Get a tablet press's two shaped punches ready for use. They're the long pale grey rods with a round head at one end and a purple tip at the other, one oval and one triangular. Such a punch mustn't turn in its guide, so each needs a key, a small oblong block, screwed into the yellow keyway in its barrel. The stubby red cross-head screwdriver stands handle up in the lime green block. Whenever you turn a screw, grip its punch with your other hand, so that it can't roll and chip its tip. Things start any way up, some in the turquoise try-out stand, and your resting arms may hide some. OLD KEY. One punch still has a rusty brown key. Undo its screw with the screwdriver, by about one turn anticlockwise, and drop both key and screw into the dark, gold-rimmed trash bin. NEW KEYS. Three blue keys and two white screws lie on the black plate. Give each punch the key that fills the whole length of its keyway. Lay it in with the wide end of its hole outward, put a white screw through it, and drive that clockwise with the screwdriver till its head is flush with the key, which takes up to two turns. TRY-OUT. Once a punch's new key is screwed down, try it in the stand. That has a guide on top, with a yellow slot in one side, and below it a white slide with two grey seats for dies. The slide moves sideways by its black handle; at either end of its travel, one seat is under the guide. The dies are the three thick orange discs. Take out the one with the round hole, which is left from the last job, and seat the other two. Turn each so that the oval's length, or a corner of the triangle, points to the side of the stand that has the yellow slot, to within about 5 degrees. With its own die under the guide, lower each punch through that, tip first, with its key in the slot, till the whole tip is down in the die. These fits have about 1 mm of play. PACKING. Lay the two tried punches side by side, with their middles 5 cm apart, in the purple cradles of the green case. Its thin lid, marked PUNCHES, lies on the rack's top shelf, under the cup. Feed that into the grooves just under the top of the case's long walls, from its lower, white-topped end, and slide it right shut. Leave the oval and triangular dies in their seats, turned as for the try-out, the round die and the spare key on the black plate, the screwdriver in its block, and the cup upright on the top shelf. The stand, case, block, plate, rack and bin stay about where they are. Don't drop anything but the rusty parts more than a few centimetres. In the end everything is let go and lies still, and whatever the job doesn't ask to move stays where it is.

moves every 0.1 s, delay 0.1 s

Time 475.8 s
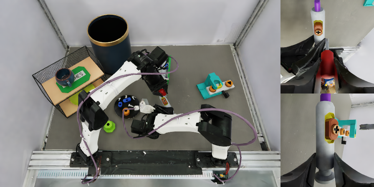C561 R529712344531539587546414522032 L521688352535593510590464524022

L491516492521569514490
L493517492518562513490
L493516494512543511490
L492515497507527510490
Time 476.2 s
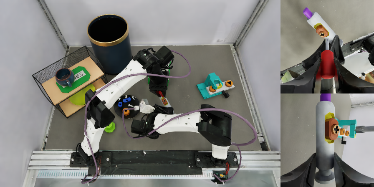C561 R529712344531539587546414522032 L520690350534594508589471464022

L493513498504515508490
L495511498502509507490
L497510498501506506490
L498510497500505505490
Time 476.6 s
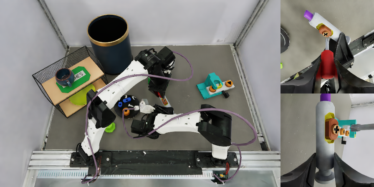C561 R529712344531539587546414522032 L519690351532594508586475455022

L499509498500504505490
L499507498500502503490
L499503499
hold
